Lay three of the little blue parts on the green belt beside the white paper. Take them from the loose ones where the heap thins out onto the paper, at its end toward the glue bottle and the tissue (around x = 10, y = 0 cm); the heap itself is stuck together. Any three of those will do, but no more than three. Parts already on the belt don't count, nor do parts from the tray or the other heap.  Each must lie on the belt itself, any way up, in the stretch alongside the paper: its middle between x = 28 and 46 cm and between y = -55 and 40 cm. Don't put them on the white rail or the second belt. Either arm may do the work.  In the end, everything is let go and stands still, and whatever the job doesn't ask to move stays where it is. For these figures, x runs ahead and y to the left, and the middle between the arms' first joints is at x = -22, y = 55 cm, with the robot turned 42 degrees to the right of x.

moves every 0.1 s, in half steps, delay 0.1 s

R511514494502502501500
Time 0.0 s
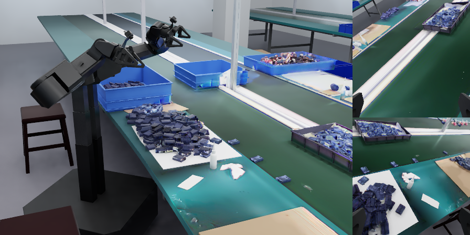C520 R465589646588537471482470406099e376598608 L515587785588534468458530414099e468600870

R521530487505504504500
R542568477510510513500
R562592467516516518500
R577620467525520528488
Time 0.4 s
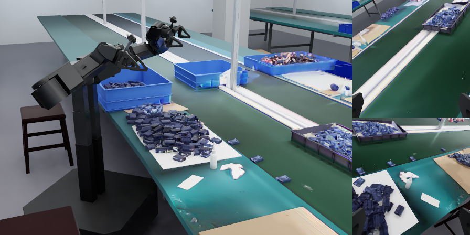C520 R470595643586539468477474406099e379599608 L515587785588534468458530414099e468600870

R580628460529526530488e588498498
R580634460532528533482e592498502
R573634457531532535489
R572628459531532530482
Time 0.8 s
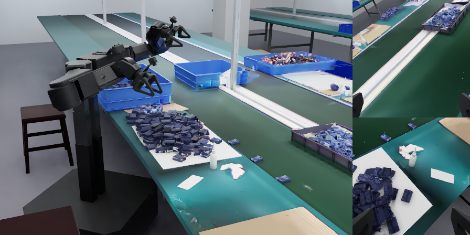C520 R484618636571561464464488408078e396600607 L515587785588534468458530414099e468600870

R567646461532532533489
R555644462529532530486
R550640465526528526493e565548515
R538622473520522519494e549548512
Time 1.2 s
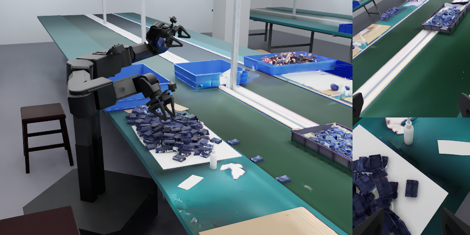C520 R497647630548582469446500416055e412609609 L515587785588534468458530414099e468600870

R527600472512518514500
R516584483507510509500
R511566489504504506500
R506532496
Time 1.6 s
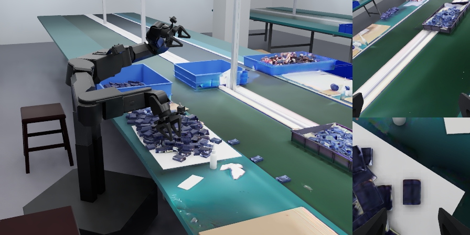C520 R501662626541586469440499420054e417615611 L515587785588534468458530414099e468600870

R503516499
R504506502
R504506502
R503506503
R503506503
R501506503
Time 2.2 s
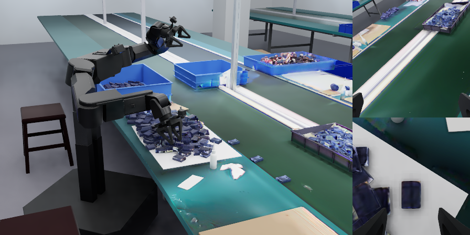C520 R501664625540586469440499420054e418617611 L515587785588534468458530414099e468600870

R500504500
hold
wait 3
R507518494
R516534487
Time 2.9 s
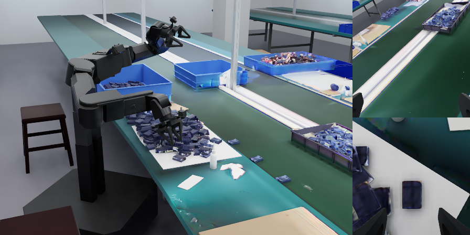C520 R502665625541586469440500420054e418619611 L515587785588534468458530414099e468600870

R514558487
R514564487
R506556492
R500544494
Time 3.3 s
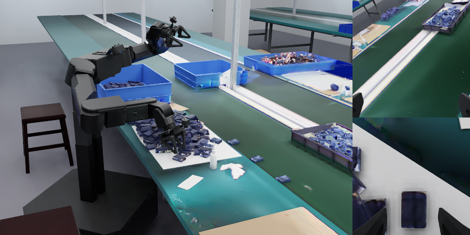C520 R505677623540586470440499420054e419625612 L515587785588534468458530414099e468600870

R502528496
R501522498
R500518500
R500514500
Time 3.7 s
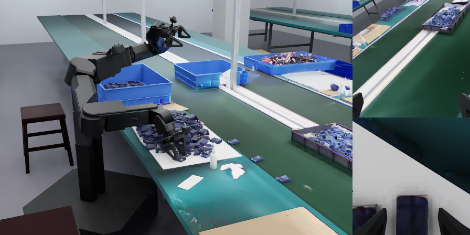C520 R505681623540586469440499420054e419628613 L515587785588534468458530414099e468600870

R500508500
hold
hold
hold
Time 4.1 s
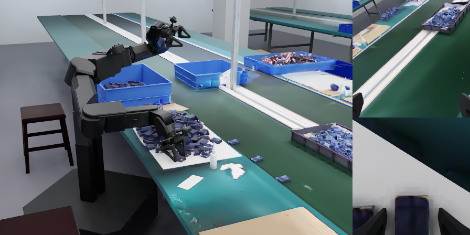C520 R505683622540587469440499420054e419629613 L515587785588534468458530414099e468600870

R502500501500500500460
R502500501500500500460
R500500500500500500472
R498500499500500500481
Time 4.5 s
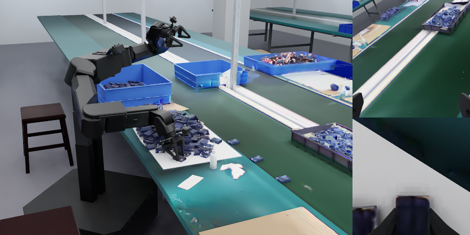C520 R505683623540586470440500420031e419629613 L515587785588534468458530414099e468600870

R498500499500500500481
R498500499500500500481
R498480499
R498460499
R508434508
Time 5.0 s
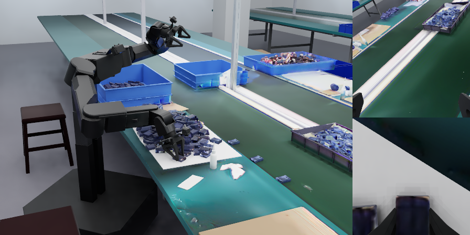C520 R505681623538588471439500421031e420627613 L515587785588534468458530414099e468600870

R518412514498496495490
R537422540498488495490
R553438559495484496490
R580460593496474498490
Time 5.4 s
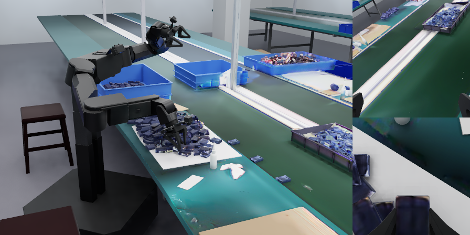C520 R508669626540587472441501420031e424621614 L515587785588534468458530414099e468600870

R598470611496468498490
R601480606496468498490
R599488599496468498490
R597496593496468498490
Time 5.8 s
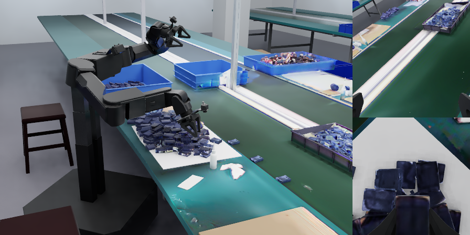C520 R529666651546587483464501407031e442620624 L515587785588534468458530414099e468600870

R599500594496466498490
R597504593498468499490
R598508591498470499490
R599516590498476499490
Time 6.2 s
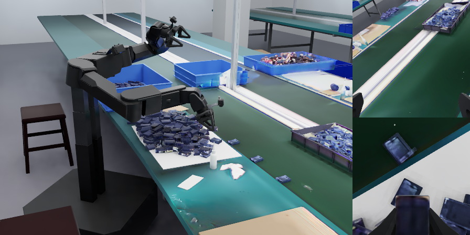C520 R548668673550587496490501400031e457620639 L515587785588534468458530414099e468600870

R596522586498480499490
R584530573496488500490
R572534556496496500490
R553538533
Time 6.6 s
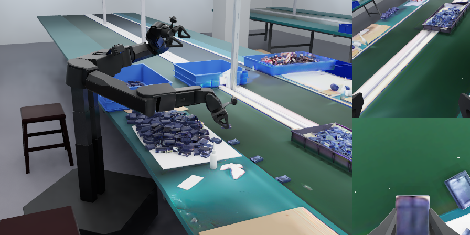C520 R562673690550586503503502400031e469621654 L515587785588534468458530414099e468600870

R538542518497506501490
R520544504497504503490
R509546499
R504534495
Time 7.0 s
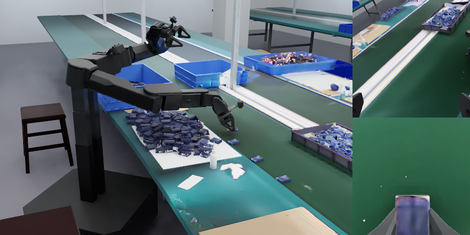C520 R570680695550586502502502400031e474623667 L515587785588534468458530414099e468600870

R502524494
R501516498
R500514500
R499510502
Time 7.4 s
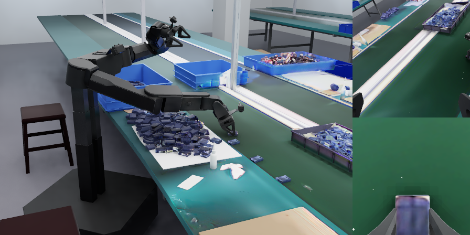C520 R570684694550587502501502400031e475625669 L515587785588534468458530414099e468600870

R499506502
hold
hold
hold
R500502500496500498518
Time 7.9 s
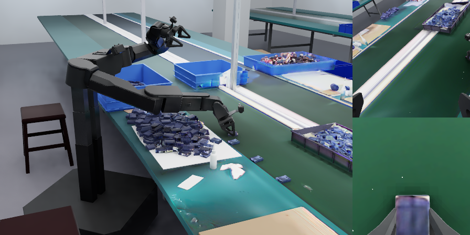C520 R570684695550587502501501400031e475625669 L515587785588534468458530414099e468600870

R500500500498500499518
R498478499498498499516
R496456498
R489424485499500497500
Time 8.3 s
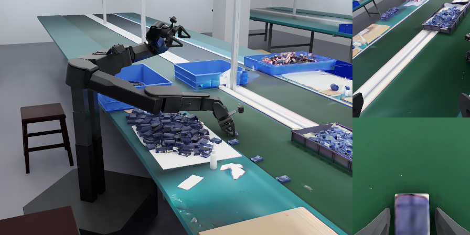C520 R569684696548588501501501400047e474624667 L515587785588534468458530414099e468600870

R485396463
R467396425500508494500
R448414406500516496500
R431440401502518496500
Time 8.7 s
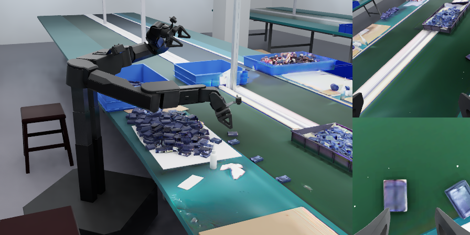C520 R562670683548588495493498400047e469619655 L515587785588534468458530414099e468600870

R425448401502520494500
R420460397502522494506
R418468391502524494506
R421480395502524496505
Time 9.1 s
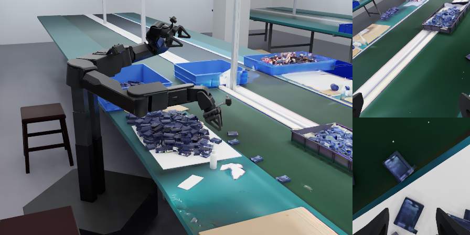C520 R547665661547587487474499403051e456617637 L515587785588534468458530414099e468600870

R421488399500522496500
R431498417501516498500
R438500426501512498500
R456494445502508496500
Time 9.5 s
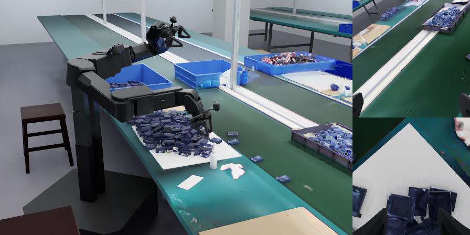C520 R535665644545587481463499407053e445617626 L515587785588534468458530414099e468600870

R465494459502506496500
R481494479
R491492496
R497490503
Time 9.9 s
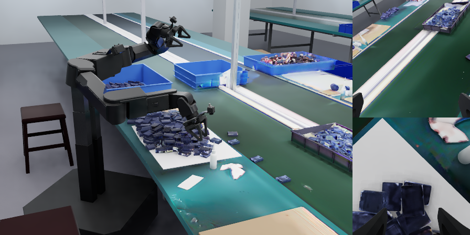C520 R530665637545587479459499409053e439618621 L515587785588534468458530414099e468600870

R496490500
R496490500
R496492498
R497494497
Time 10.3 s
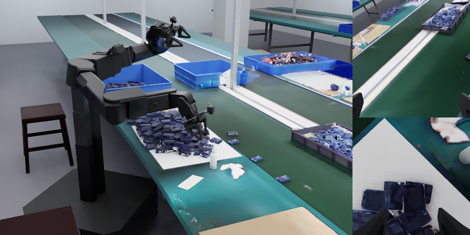C520 R530664638546586479459500409053e439618621 L515587785588534468458530414099e468600870

R497496497
hold
hold
hold
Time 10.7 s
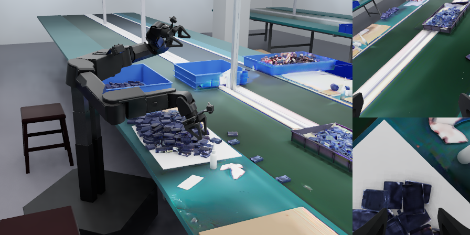C520 R529664637546586479459500409053e438618621 L515587785588534468458530414099e468600870

hold
R510522496500494500500
R518544493500488500500
R514564487502494505500
R509568484502500505500
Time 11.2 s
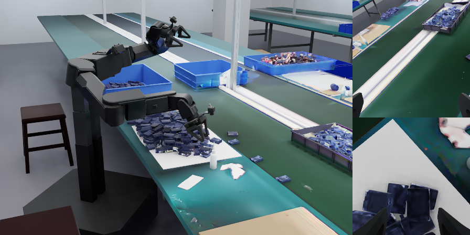C520 R531668638548586482466500406053e438620621 L515587785588534468458530414099e468600870

R508550491
R506540500
R508526506
R508520506
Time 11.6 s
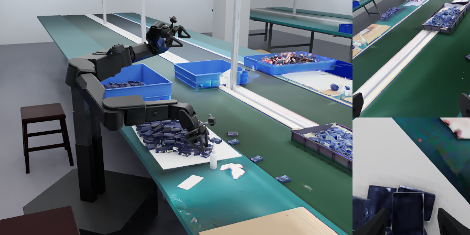C520 R531678635547586482465499406053e438624621 L515587785588534468458530414099e468600870

R507512505
R507506505
R507504505
R507504505
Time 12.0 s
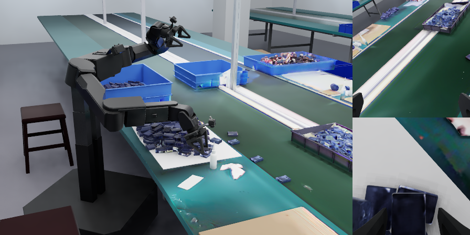C520 R531679635547586482465499406053e438625622 L515587785588534468458530414099e468600870

R507504505
R507502505
R504502502
hold
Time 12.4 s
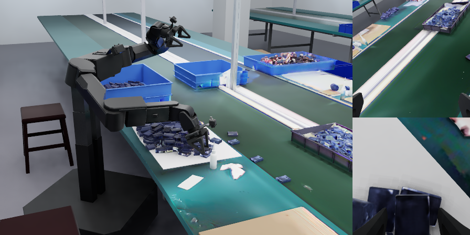C520 R532679636547587482465500406053e439625622 L515587785588534468458530414099e468600870

hold
hold
hold
R500500500500500500460
R500500500500500500460
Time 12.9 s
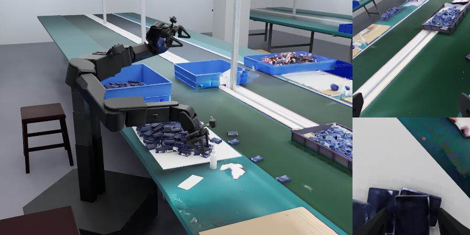C520 R532679635547587482465500406046e439625622 L515587785588534468458530414099e468600870

R500500500500500500471
R500500500500500500481
R500500500500500500481
R500500500500500500481
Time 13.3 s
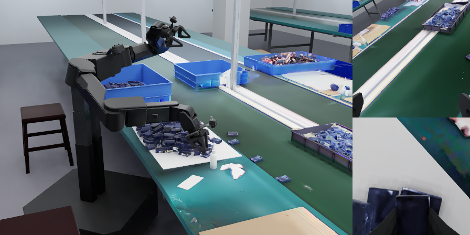C520 R532679635547587482465500406031e439625622 L515587785588534468458530414099e468600870

R499480502
R500460500
R505434509
R512412514498496495490
R524422545498490495490
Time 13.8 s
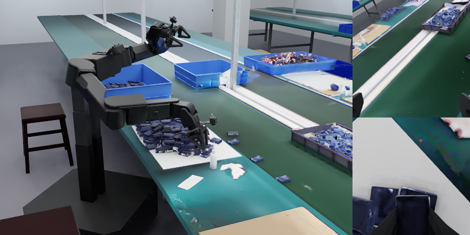C520 R532674635545588483464500407031e440623622 L515587785588534468458530414099e468600870

R529442569497486497490
R546466613499478497490
R555478636497472497490
R557492642496470498490
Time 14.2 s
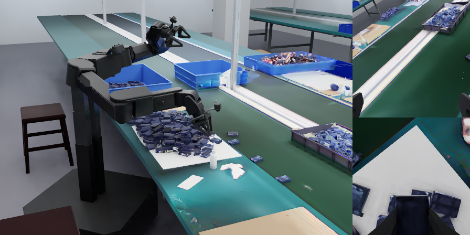C520 R539664650548587488472502404031e446618627 L515587785588534468458530414099e468600870

R559498633496470500490
R559506618496472500490
R561510613496474498490
R557520611496478498490
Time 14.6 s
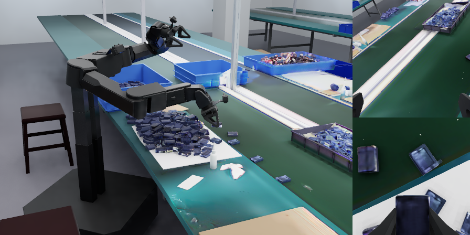C520 R551666682550587501498502400031e462619644 L515587785588534468458530414099e468600870

R556528613496480498490
R548540596496486500490
R539550577495494502490
R526560546
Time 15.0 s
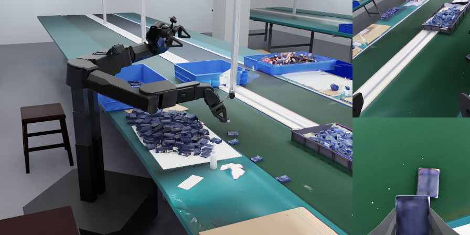C520 R562671704551586507510502401031e471621660 L515587785588534468458530414099e468600870

R519560527
R510550507
R505542498
R502532494
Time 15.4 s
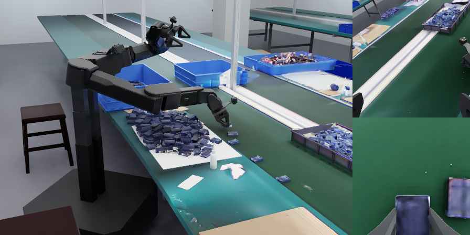C520 R564680709550586506509502400031e474625668 L515587785588534468458530414099e468600870

R500526494
R499520497
R499516497
R499512497
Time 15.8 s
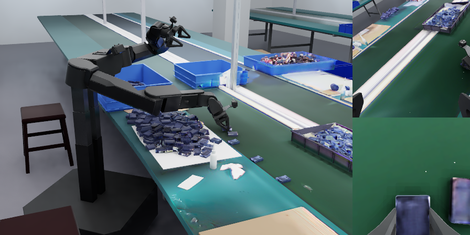C520 R564683709550586506508502400031e475627669 L515587785588534468458530414099e468600870

R499508497
R499506497
R499506497
R499506497
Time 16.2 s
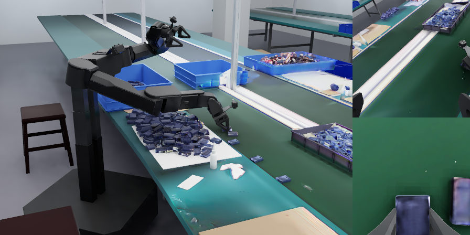C520 R564684709550586505508501400031e475627670 L515587785588534468458530414099e468600870

R498504499
hold
hold
hold
R499500502500500500518
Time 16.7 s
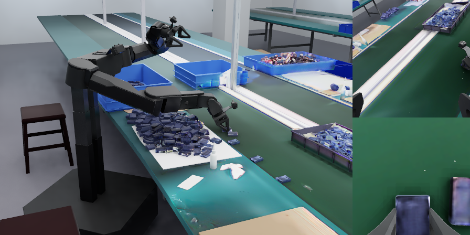C520 R564684708550587504509500400031e475627670 L515587785588534468458530414099e468600870

R499498502500500500518
R499478502500498500515
R500458500
R497426486501506498500
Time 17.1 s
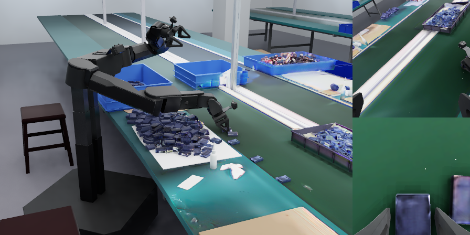C520 R563684709548588504509500400046e474625669 L515587785588534468458530414099e468600870

R495396476502512494500
R487396453500522494500
R478414434502534494500
R466444422502540496507
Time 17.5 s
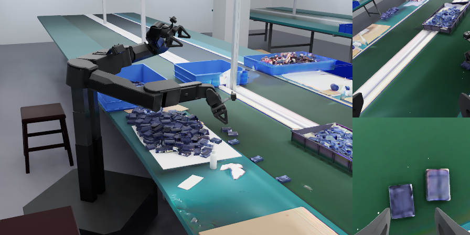C520 R561671703549587496494498400046e474620665 L515587785588534468458530414099e468600870

R459460417503544497506
R459474411502546496507
R459480407500546494500
R462490416502538496500
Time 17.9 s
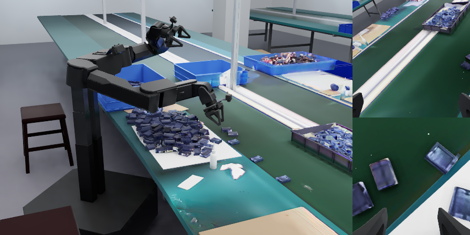C520 R552667683545587477457499410054e470619656 L515587785588534468458530414099e468600870

R463498423503532499500
R469504439503522499500
R476506453503512499500
R485502474503506499500
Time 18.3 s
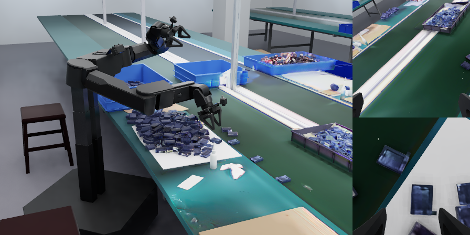C520 R546668671540587471442499418055e467619651 L515587785588534468458530414099e468600870

R494494489
R499490497
R499492497
R499492497
R499492497
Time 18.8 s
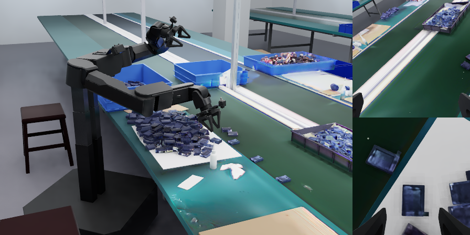C520 R545668670540587471442499419055e466620649 L515587785588534468458530414099e468600870

R500494496
R499496493
R500496496
hold
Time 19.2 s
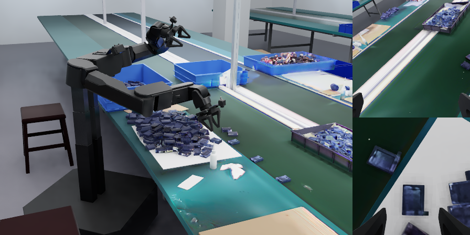C520 R545668670540587471441500419055e466620649 L515587785588534468458530414099e468600870

hold
hold
R510520496500502500500
R520540489500504500500
R514564488501506503500
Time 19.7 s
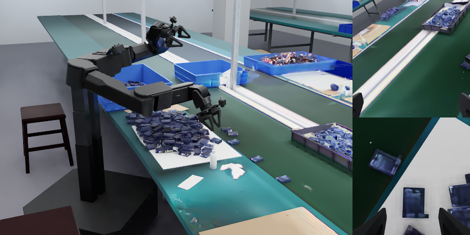C520 R547669668542586470441501419055e466622649 L515587785588534468458530414099e468600870

R506574496500506504500
R504558506
R504542506
R503526503
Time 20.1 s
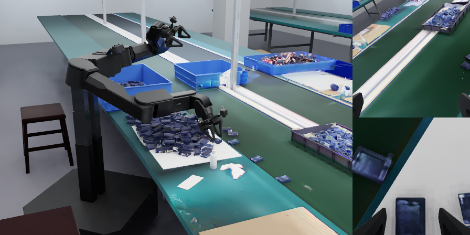C520 R548679667541586469440500420055e466629651 L515587785588534468458530414099e468600870

R501522503
R502518505
R501514507
R501510507
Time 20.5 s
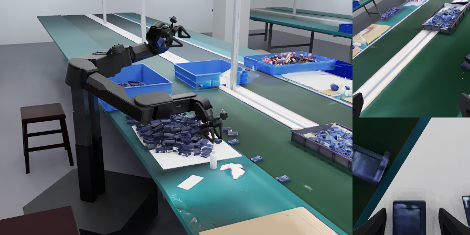C520 R548681666540586469439500421055e465630651 L515587785588534468458530414099e468600870

R502508505
R501508507
R501508507
R500508506
R499506502
